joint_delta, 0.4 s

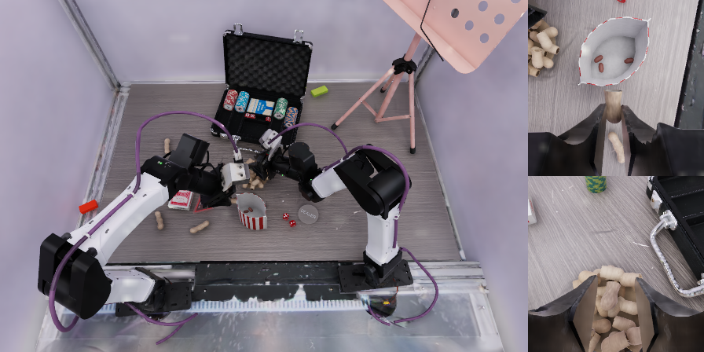R joints 32 112 42 56 -21 -4, 373 2 78, 57 79 -21, 81 -59 -3, 37. L joints -33 78 61 -45 34 44, 212 78 161, 2 -68 -73, -100 -6 3, 16. Camera -154 18 955, 47 -4 -88, -10 -99 0

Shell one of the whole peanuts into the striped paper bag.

R420341534154443403501 L429558570582433359497
